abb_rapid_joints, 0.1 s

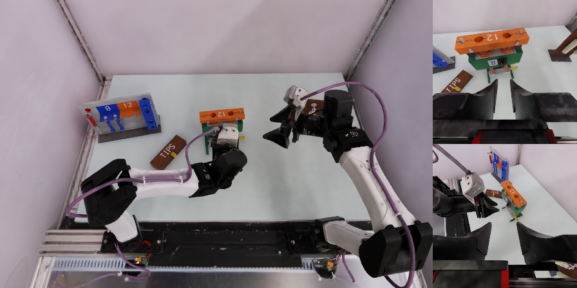R joints 9 64 58 -23 -54 -25, 279 -132 287, 38 88 -28, 92 -39 1, 62. L joints -65 93 52 12 -56 -24, 290 -2 170, 96 -9 -26, -9 -100 0, 28. Camera -179 16 960, 51 2 -86, 1 -100 -1
T_ROB_R: MoveAbsJ [9.0,64.4,58.3,-23.1,-54.4,-24.8], vmax, fine, tool0;
T_ROB_R: g_MoveTo 61.7;
T_ROB_L: MoveAbsJ [-64.9,93.4,52.5,11.9,-56.4,-24.3], vmax, fine, tool0;
T_ROB_L: g_MoveTo 28.4;

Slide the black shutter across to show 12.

T_ROB_R: MoveAbsJ [6.6,56.6,53.3,-20.9,-47.9,-18.9], vmax, fine, tool0;
T_ROB_L: MoveAbsJ [-64.8,98.0,59.6,1.8,-61.5,-32.6], vmax, fine, tool0;
T_ROB_L: g_MoveTo 28.0;
